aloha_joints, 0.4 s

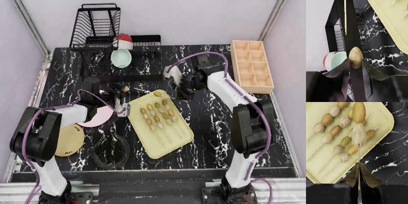R joints 13 105 80 -41 -35 -52, 381 -138 130, 20 64 -74, 95 -30 1, 2. L joints -18 105 52 22 35 92, 443 94 114, 50 -76 -41, -45 17 -87, 21. Camera -151 -25 956, 53 -1 -85, -4 -100 -1
[-0.316, 1.837, 0.914, 0.388, 0.610, 1.605, 0.24, 0.222, 1.825, 1.405, -0.723, -0.610, -0.901, 0.02]

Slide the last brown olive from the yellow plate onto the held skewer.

[-0.308, 1.867, 0.940, 0.439, 0.707, 1.656, 0.22, 0.222, 1.825, 1.405, -0.723, -0.610, -0.901, 0.00]
